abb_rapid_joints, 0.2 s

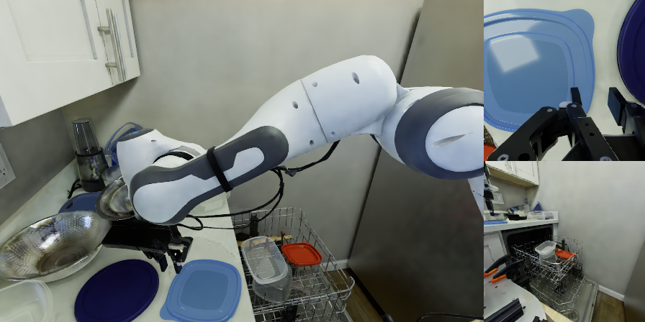R joints 46 32 14 -87 -9 114 91, 368 567 67, -5 -9 -99, 46 88 -10, 33. Camera -81 528 551, 87 -27 -42, -29 -96 2
MoveAbsJ [46.3,32.3,13.6,-87.1,-9.0,114.2,91.1], vmax, fine, tool0;
g_MoveTo 33.4;

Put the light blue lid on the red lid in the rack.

MoveAbsJ [46.5,35.4,13.1,-88.9,-9.7,119.6,91.3], vmax, fine, tool0;
g_MoveTo 32.8;
